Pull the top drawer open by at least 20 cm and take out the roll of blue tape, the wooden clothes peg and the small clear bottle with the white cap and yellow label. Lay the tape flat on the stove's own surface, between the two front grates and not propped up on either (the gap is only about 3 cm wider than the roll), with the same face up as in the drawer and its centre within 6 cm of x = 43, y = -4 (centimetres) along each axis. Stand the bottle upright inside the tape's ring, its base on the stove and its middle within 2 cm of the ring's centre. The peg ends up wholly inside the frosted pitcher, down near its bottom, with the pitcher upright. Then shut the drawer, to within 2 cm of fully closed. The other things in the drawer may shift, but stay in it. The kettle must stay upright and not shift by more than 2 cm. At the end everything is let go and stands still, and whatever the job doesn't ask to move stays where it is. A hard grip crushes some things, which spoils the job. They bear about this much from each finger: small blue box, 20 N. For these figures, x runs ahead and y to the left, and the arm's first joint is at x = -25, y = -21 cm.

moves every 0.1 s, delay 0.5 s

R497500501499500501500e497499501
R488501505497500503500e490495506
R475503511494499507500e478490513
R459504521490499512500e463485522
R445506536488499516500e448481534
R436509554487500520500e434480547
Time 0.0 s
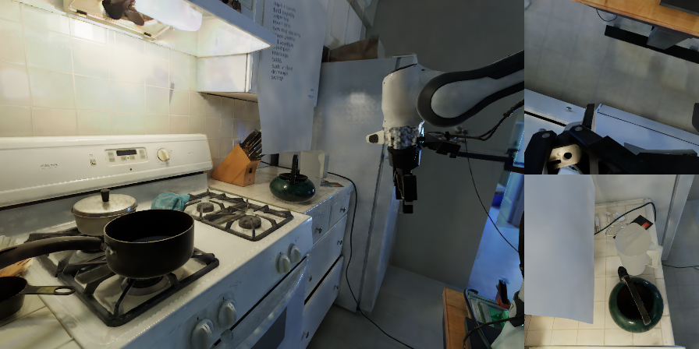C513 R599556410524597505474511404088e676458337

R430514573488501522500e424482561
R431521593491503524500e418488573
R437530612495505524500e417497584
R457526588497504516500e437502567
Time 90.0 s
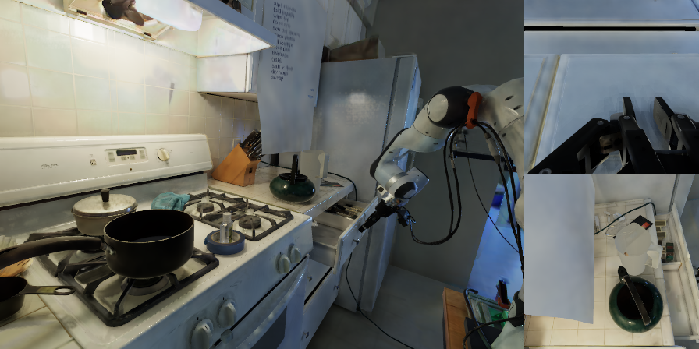C513 R621619522456585528446500416025e637486420

R463498537
R468498533
R473498530
R477498527
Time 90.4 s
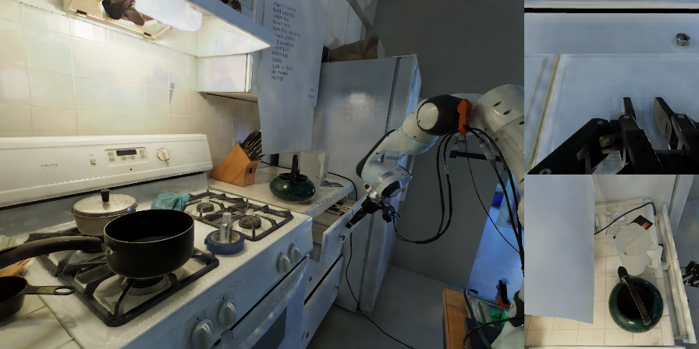C513 R608619530456585527447499415025e632492423

R480498525
R482498523
R484498521
R484498520
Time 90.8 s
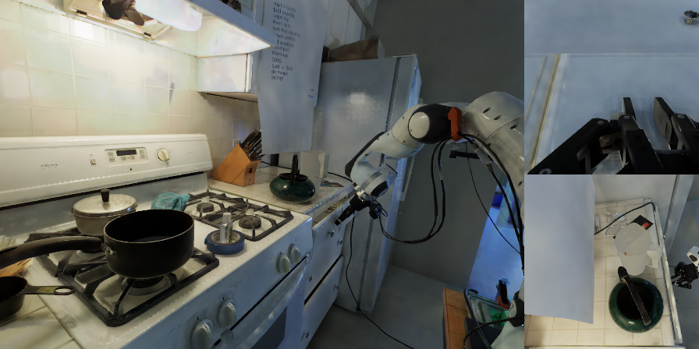C513 R598619537455585528447500416025e628497425

R485498518
R485498518
R485497517
R487497515
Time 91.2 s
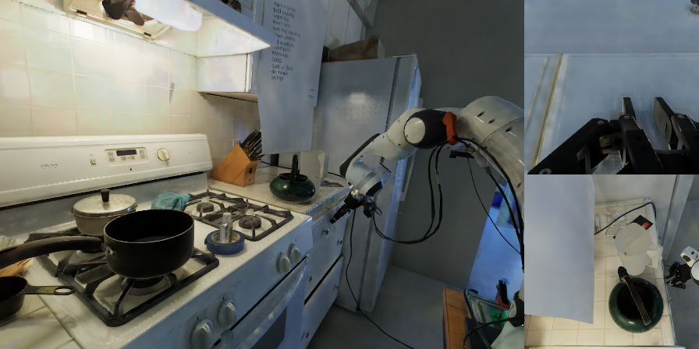C513 R594619540456585528446500416025e626501426

R489497513
R490497511
R492497510
R493497509
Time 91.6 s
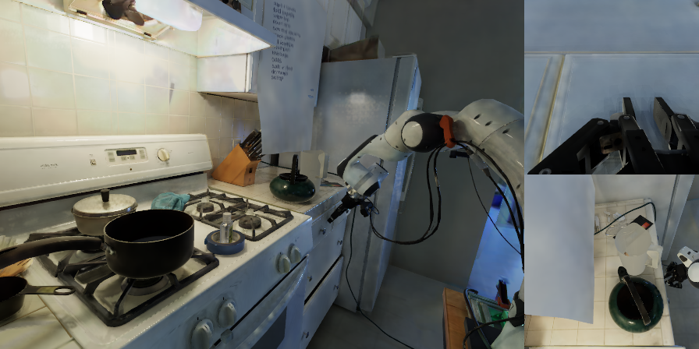C513 R591620543456585529446501416025e625503426

R494497507
R496497504
R498498502
hold
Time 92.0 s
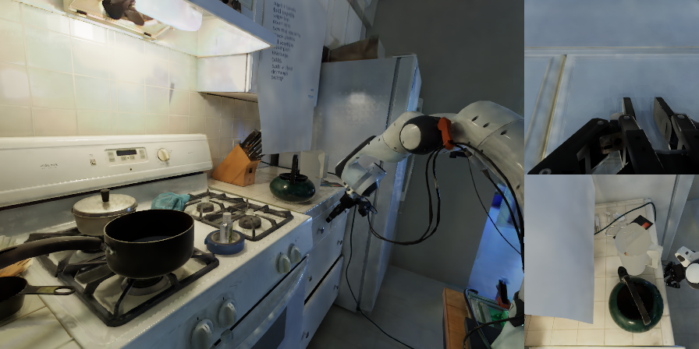C513 R590620544456585529446500416025e624504427

R499498500
hold
hold
hold
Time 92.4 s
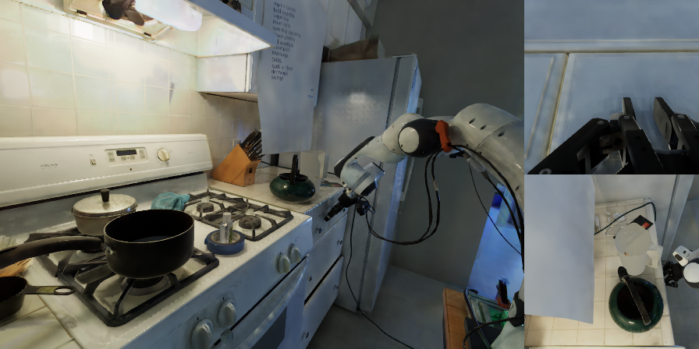C513 R589619546455585529446500416025e624506427

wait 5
R508493493
R518488487
R527476481
R535467474
R541458466
R543454461
R534467462
R524482465498498500500
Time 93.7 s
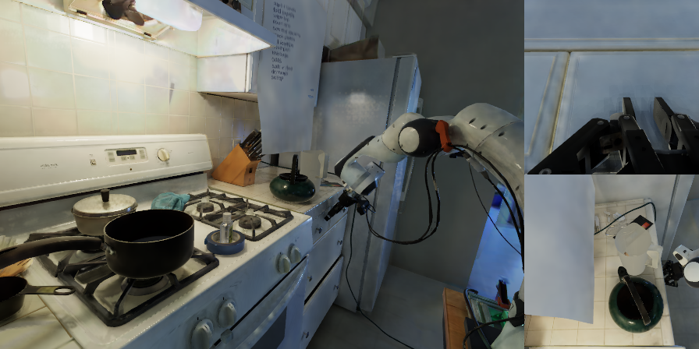C513 R589617547455584530445501416025e625503427

R516497469497498499500
R513507473497498499500
R512510477498498498500
R511509480498498498500
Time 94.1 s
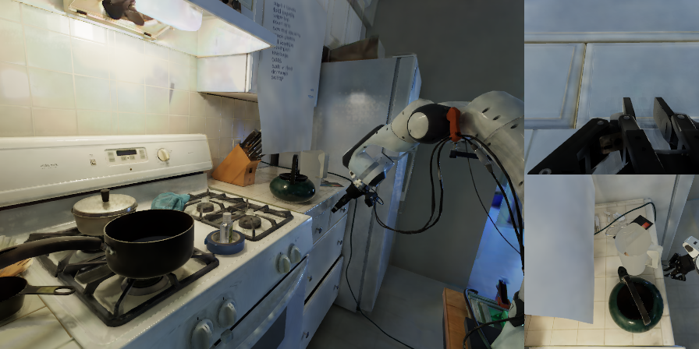C513 R597605545455583532444502417025e627495424

R510506483
R509504487
R507503491
R504502495
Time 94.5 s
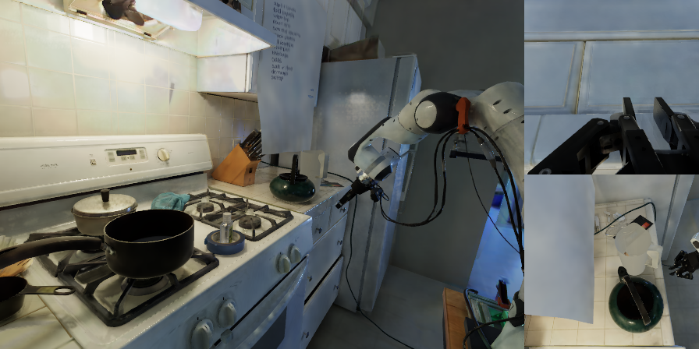C513 R599601542454583531444501417025e629489421

R502501499
R500501502
R500501503
R500501504
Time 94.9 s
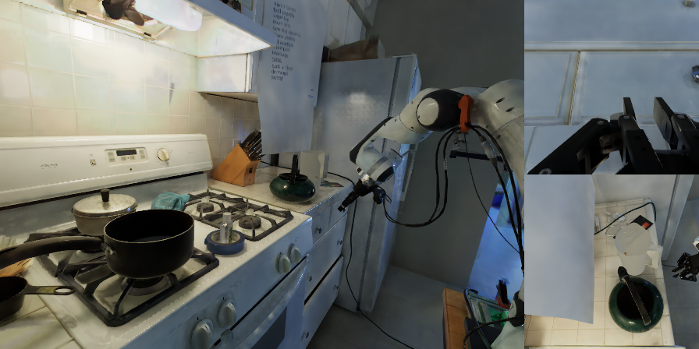C513 R601602537455584529446500416025e629487420

R500501504
R500501504
R500501503
R499501503
